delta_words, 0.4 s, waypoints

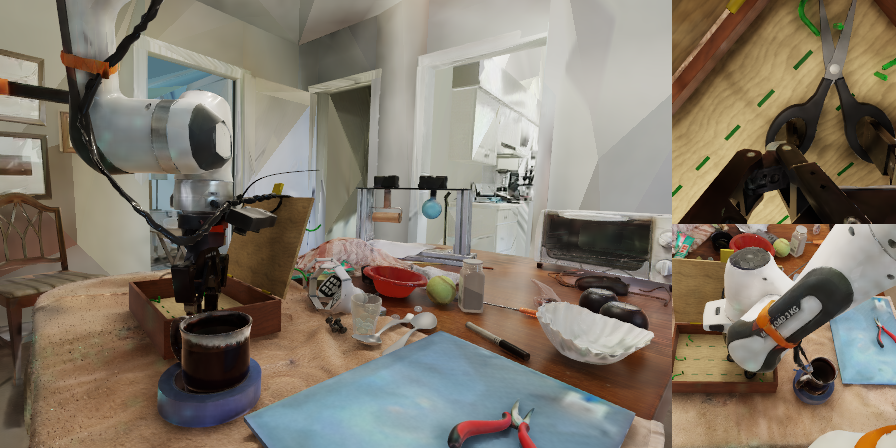R -210 204 547, 1 100 -3, -11 -3 -99, 49. Camera 233, 0 9 100, 100 -3 0

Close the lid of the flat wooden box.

R left 1 down 2 away 2 tipaway 0 open 12
